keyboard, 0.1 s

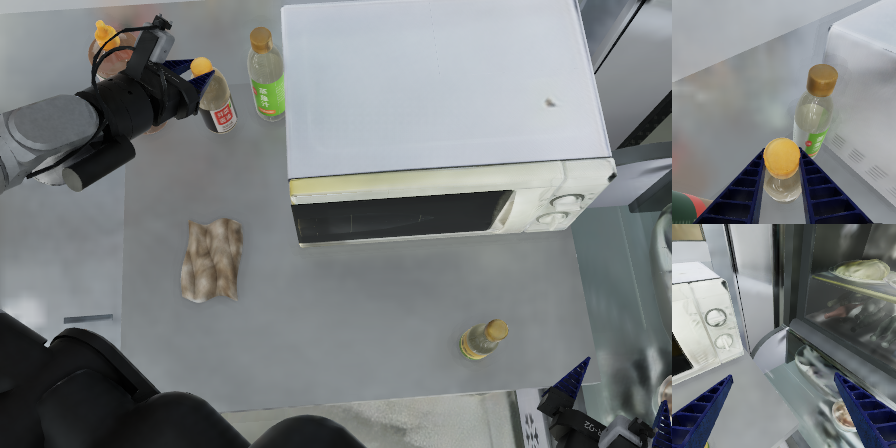R 371 881 79, 52 24 82, 85 -4 -52, 103. L -211 920 570, 51 48 71, 81 0 -58, 32. Camera 1124, 0 95 32, 100 0 0

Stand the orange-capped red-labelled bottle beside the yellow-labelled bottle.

L> x32
